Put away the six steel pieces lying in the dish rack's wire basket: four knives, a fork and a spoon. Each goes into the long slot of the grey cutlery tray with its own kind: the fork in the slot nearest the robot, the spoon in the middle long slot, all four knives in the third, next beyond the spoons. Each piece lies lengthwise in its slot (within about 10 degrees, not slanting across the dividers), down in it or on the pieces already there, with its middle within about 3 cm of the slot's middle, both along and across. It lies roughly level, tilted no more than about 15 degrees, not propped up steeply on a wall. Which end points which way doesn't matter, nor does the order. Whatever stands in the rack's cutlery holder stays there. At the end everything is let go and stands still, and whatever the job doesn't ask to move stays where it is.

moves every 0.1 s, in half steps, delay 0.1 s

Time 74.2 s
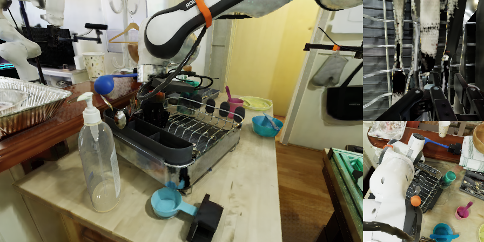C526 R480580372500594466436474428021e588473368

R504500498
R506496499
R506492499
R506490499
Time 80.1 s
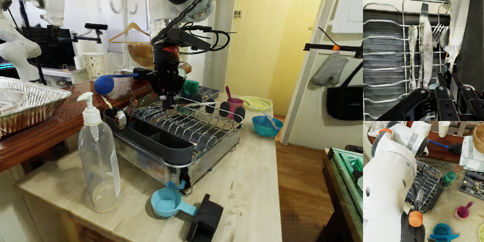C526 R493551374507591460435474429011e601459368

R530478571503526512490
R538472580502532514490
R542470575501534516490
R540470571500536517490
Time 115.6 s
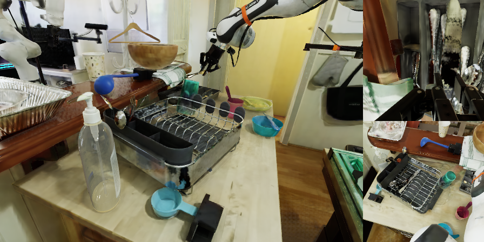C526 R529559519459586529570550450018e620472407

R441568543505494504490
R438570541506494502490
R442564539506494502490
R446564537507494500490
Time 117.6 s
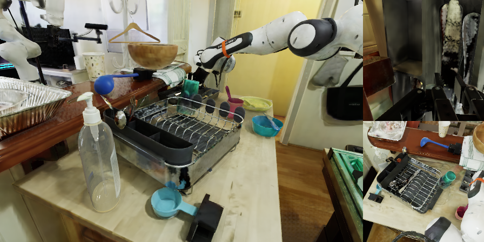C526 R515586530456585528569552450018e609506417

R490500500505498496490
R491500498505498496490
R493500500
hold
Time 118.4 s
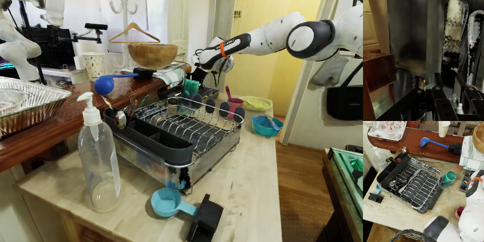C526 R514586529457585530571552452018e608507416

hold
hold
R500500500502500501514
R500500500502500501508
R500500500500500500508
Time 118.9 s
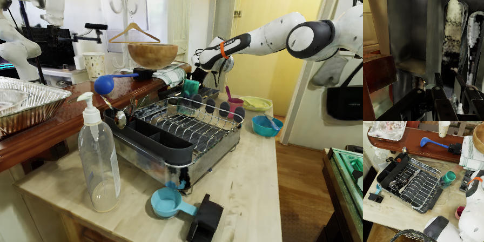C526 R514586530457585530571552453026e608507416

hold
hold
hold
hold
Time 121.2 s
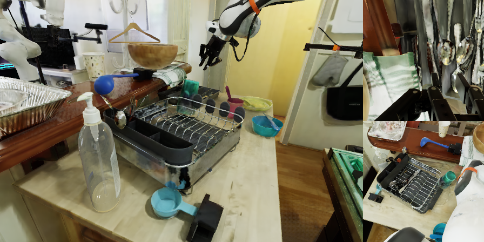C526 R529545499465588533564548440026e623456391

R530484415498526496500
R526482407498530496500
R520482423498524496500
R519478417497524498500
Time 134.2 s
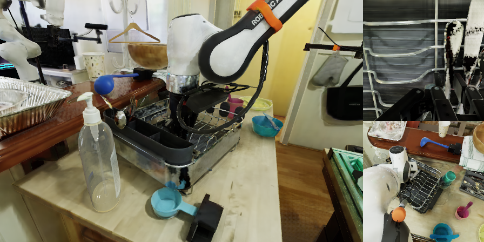C526 R502582375500600500434500425016e603455361

R501500498500500500484
R502500497500500500489
R502500497500500500490
R502500497500500500490
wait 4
R502492497
R501482498
R501472498
R501460498
R504434501
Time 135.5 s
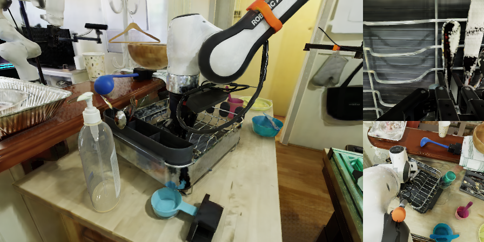C526 R502582374500600500434500425011e604454361

R505410506
R509374511
R514346518
R517340520
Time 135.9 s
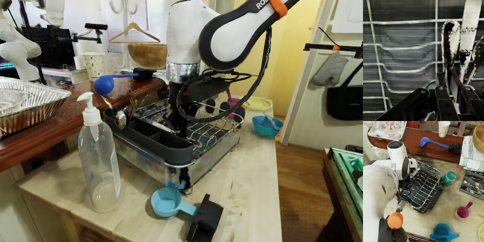C526 R503572375501600501434501425011e607452360

R520346520
R516390512
R512434504493498502490
R506470499493496502490
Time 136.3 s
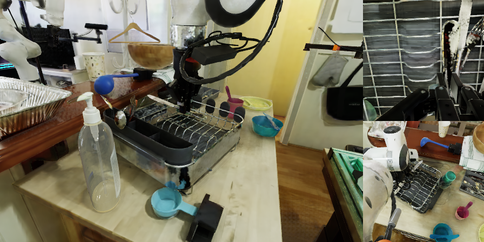C526 R505552378500600503432502426011e616446358

R502486497493496502490
R502488497493496502490
R500488497493496502490
R501488498494498501490
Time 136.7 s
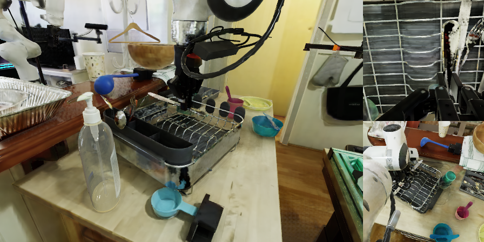C526 R505552378500600502433502426011e617446358

R500488500
R500488500
R500490497
R500492497
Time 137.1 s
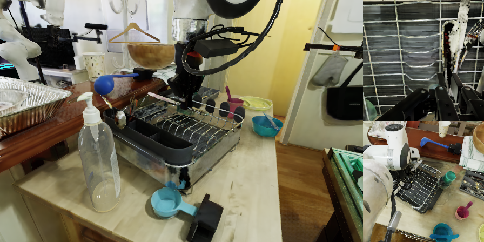C526 R505551378500600500434500425011e617446358

hold
hold
hold
hold
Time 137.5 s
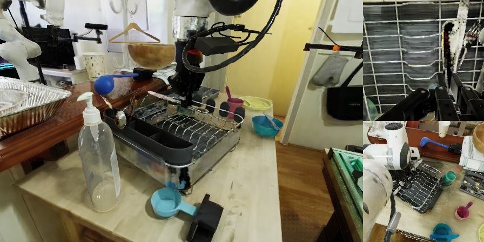C526 R505550378500600500434500425011e617445358

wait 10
R508496526502490497490
R519490551505480496490
R529482578509470494490
R537478599512464494490
R538474600513464492490
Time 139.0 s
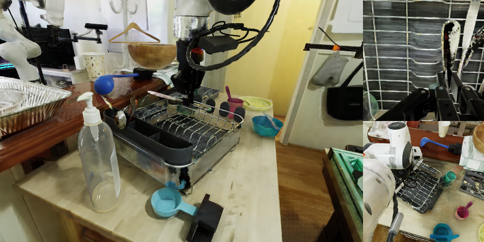C526 R507550383502600501440502420011e618445359

R541470600514462491490
R543468596516460492490
R541470592515462493490
R543470594516462495490
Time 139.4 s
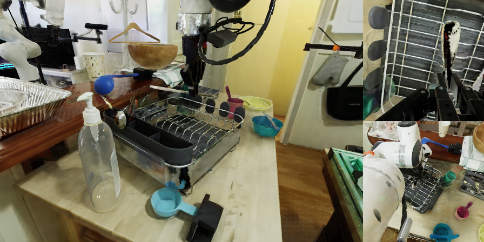C526 R512547397505600506455508411011e619445361

R543470596516460495490
R545472595516460495490
R545474595516460495490
R545478597515460496490
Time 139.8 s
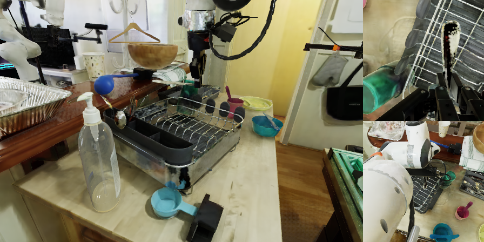C526 R517543410506599513472514405011e621444362

R543480596517460497490
R541482597517460500490
R537486599517460500490
R535488598516458502490
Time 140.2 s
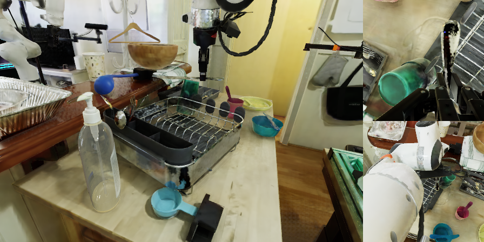C526 R522541426506598520492520402011e623444364

R528490570513468502490
R525492571515468503490
R524492575515466503490
R527492589516462505490
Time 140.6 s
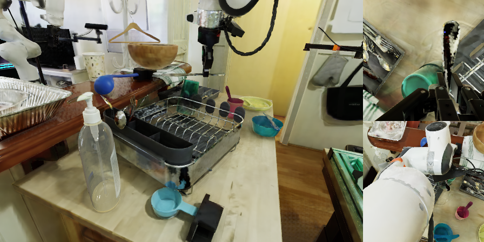C526 R525540438502597525506524403011e625443366

R524492572514470505490
R525494578514470505490
R521496580515466503490
R521498590515462503490
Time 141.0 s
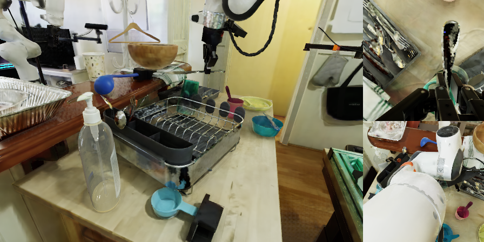C526 R528539448498596528517528405011e626443367

R517500575513470502490
R515504578512470504490
R509508583512468504490
R509510593511464505490
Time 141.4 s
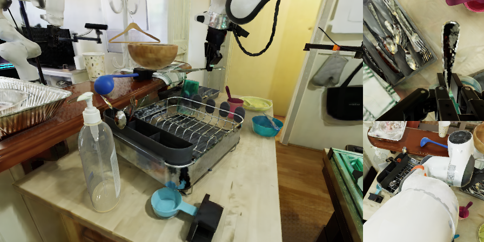C526 R531539461493594532531533411011e627444370

R505510578508472506490
R503510581508472506490
R496508586510470507490
R493508597510466507490
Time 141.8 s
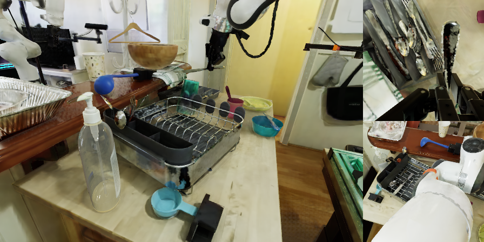C526 R534541472488593533543535417011e626446374

R494508582510474507490
R493508587510474507490
R491508590508470509490
R491508597508468509490
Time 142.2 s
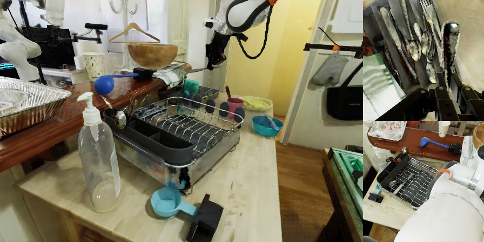C526 R535543483483593534551538423011e624448379

R490506585508474509490
R492508588510474507490
R488508591510470510490
R488508601510468510490
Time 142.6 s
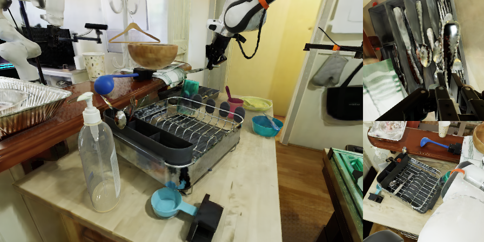C526 R537544494477592533560540430011e623452385

R491506587508474509490
R488514591510476507490
R481522590510476507490
R475530595508474509490
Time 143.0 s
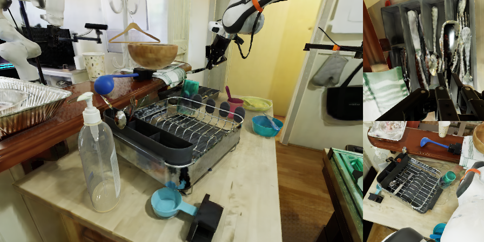C526 R537547507470590531568543440011e623458394

R477524575508480509490
R470536572507486508490
R463544567505488506490
R454550566505488506490
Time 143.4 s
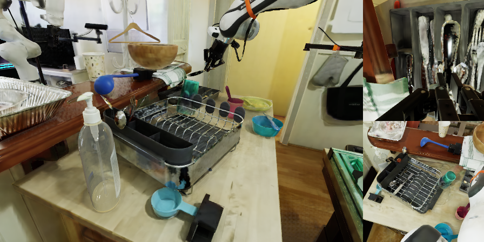C526 R536552515467589530571545446011e621465402

R448562561505490506490
R447570558504492505490
R449564552504494505490
R448566551505496504490
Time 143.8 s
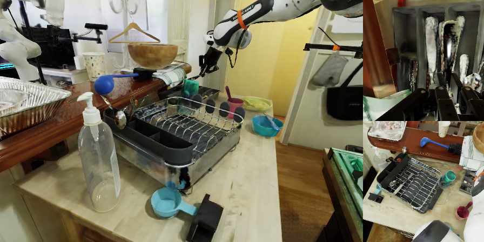C526 R529563522464589529572546448011e617477409

R445566549504496501490
R447562545
R450560545506498499490
R458554544507498500490
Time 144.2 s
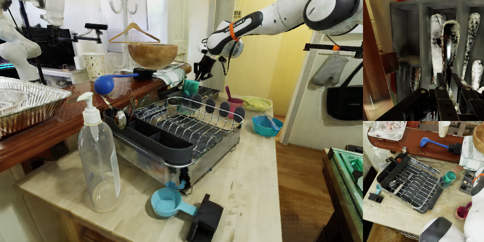C526 R522573526463589528572546448011e613489414

R466548542508500499490
R476536537508500499490
R482528531507500498490
R487522528507500498490
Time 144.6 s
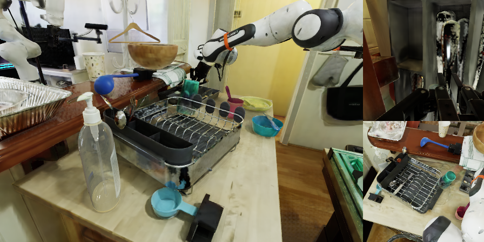C526 R519580529462588528572547449011e610499416

R489518525508500496490
R492516521508500496490
R493516520508500496490
R494516518508500496490
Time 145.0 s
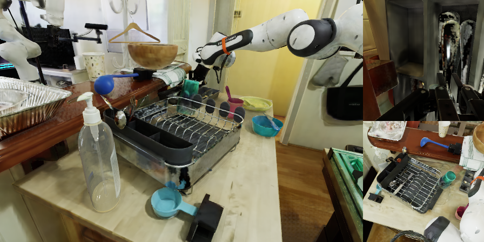C526 R517583531461588528572547449011e609506416

R495516516508500496490
R495516516508500496490
R497510515506500495490
R498504513506500495490
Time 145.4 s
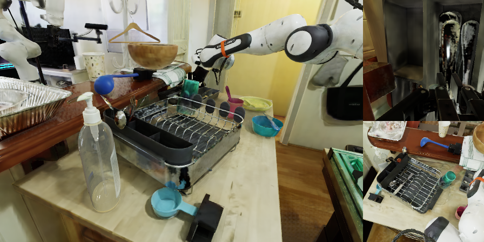C526 R516586531461588528572548449011e608510417

R499500512505502496490
R501498513507502498490
R502498511507502498490
R502498511505502496490
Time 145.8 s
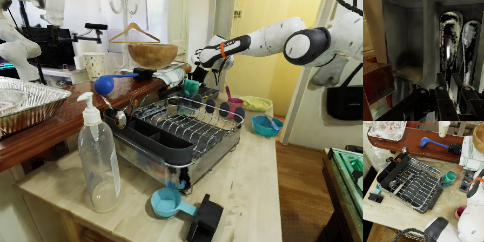C526 R516586532461588528572548449011e608512417

R500500510505502496490
R498500506
hold
hold
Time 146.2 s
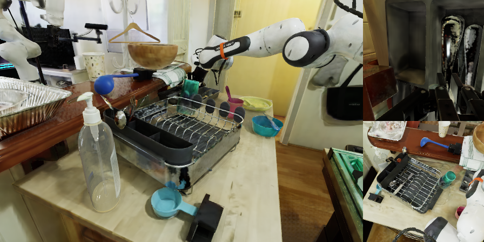C526 R516586533463588530572548450011e607513416

hold
hold
hold
hold
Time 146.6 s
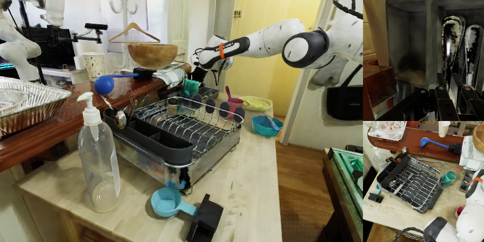C526 R516586533463588531572548450011e607514416

hold
R503500500500500500514
R503500500500500500509
R503500500500500500509
hold
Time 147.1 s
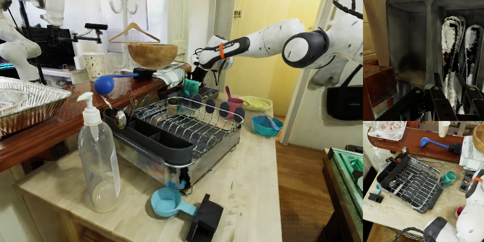C526 R516586533463588531572548450020e607514416

hold
hold
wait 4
R505480494
R510458490
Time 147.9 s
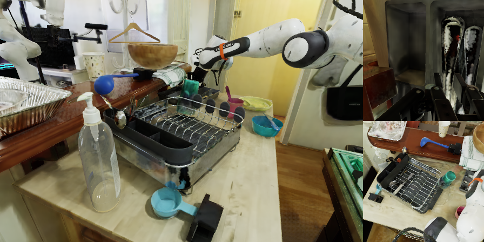C526 R516586533463588531572548450020e608511416

R527426477
R542402466
R562384449
R574374433
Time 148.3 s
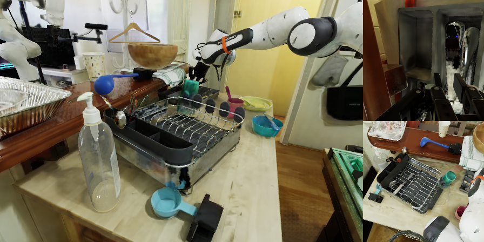C526 R519576533463587533571549450020e610501415

R581374416494498498500
R583376404494498498500
R572390382494506498500
R560404363492514497500
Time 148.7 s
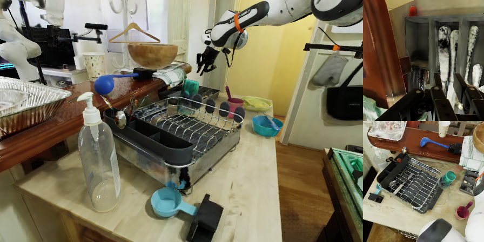C526 R530554525465588533571548449020e618475407

R538434357491520498500
R524458362492526497500
R515474375495528496500
R511486411498522496500
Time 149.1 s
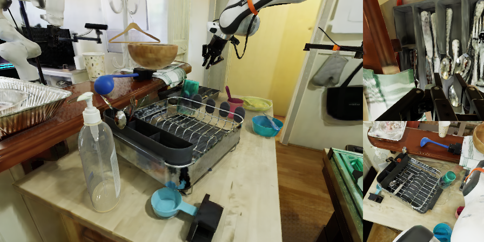C526 R534545506470590532566544439020e622459395

R506488418497524498500
R504486421497526498500
R498482414497528498500
R496482430498522499500
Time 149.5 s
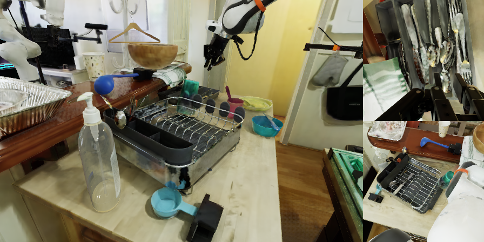C526 R534545495475591534560542431020e623453387

R496480425497522498500
R498480422497526498500
R498478412495528496500
R498480429495522496500
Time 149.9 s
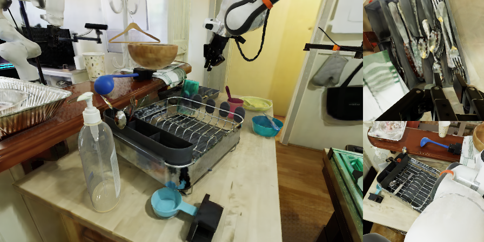C526 R533543484480591535551541424020e624449380

R496478425494522495500
R498480422494526495500
R494480414494530495500
R494482431495522496500
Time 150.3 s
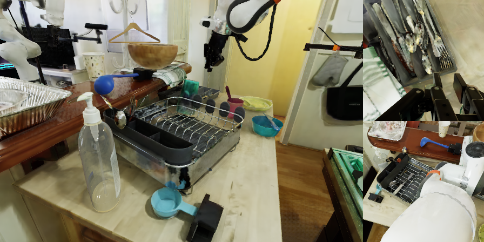C526 R532542470486593534540537416020e626445374

R490480429495524496500
R490480426494526498500
R487482416492530497500
R487482433495524496500
